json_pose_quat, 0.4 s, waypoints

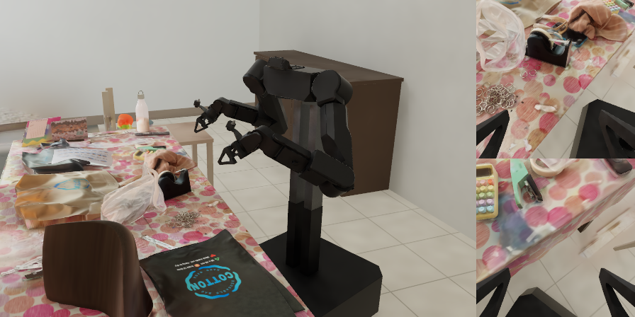R 202 -546 120, 35 -54 -77, -84 -55 0, 99. L 507 45 194, 29 -73 -62, -93 -37 0, 99. Base. Camera 1528 1290 778, -61 -71 -34, -76 65 0
{"right": {"position": [0.202, -0.546, 0.120], "rotation": [0.162, 0.827, -0.447, 0.302], "gripper": 0.099}, "left": {"position": [0.507, 0.045, 0.194], "rotation": [0.247, 0.744, -0.505, 0.360], "gripper": 0.099}, "base": [0.000, 0.000, 0.000]}

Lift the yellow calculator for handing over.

{"right": {"rotation": [0.161, 0.826, -0.448, 0.302]}, "base": [0.018, -0.007, 0.019]}
